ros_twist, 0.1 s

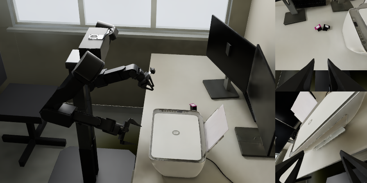R 355 -237 128, 93 5 -37, -22 -73 -65, 99. L 417 153 187, 71 2 -71, -3 -100 -6, 36. Base. Camera 472 -1538 1310, -7 82 -56, 100 9 0

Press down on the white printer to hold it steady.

right_twist: {linear: {x: 0.008, y: 0.017, z: 0.017}, angular: {x: 0.33, y: -0.08, z: -0.08}}
right_gripper: {position: 0.099}
left_twist: {linear: {x: 0.000, y: -0.054, z: -0.010}, angular: {x: -0.10, y: 0.21, z: 0.14}}
left_gripper: {position: 0.030}
cmd_vel: {linear: {x: 0.000, y: 0.000}, angular: {z: 0.00}}
